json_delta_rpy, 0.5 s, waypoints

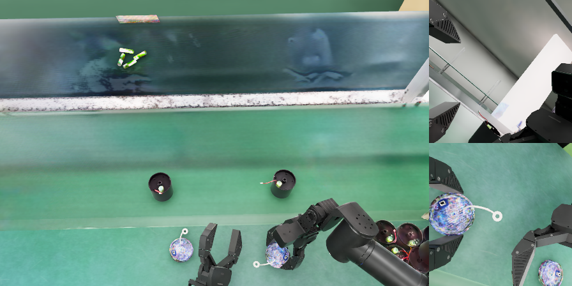R 302 -171 47, -26 34 -91, 89 45 -8, 72. L 372 -16 153, 94 -26 24, 2 -66 -75, 98. Camera 59 23 1210, 48 -1 -88, -3 -100 0

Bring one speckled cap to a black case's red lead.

{"right": {"position": {"x": 42.4, "y": 43.9, "z": 78.4}, "rotation": {"roll": 4.4, "pitch": 24.8, "yaw": -15.8}, "grip": 0.56}, "left": {"position": {"x": 0.1, "y": 0.1, "z": 0.0}, "rotation": {"roll": -0.1, "pitch": 0.0, "yaw": 0.0}}}
